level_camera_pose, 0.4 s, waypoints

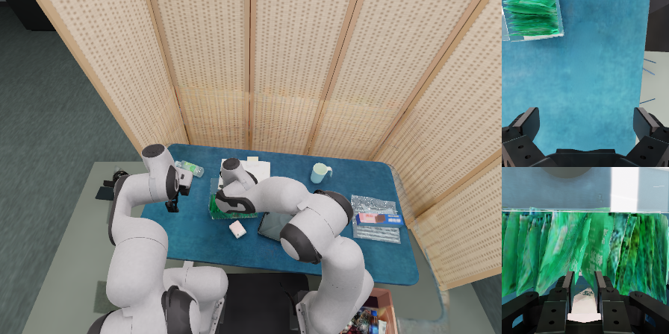R -62 1117 565, 1 100 -1, 100 -1 6, 19. L -284 928 475, 2 100 -2, -8 -1 -100, 85. Camera 1233, 1 82 57, 100 -2 0
R485779391501600499600499506019 L429732369502600498492499400085

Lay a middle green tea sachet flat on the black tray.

R484785392500600500600500506019
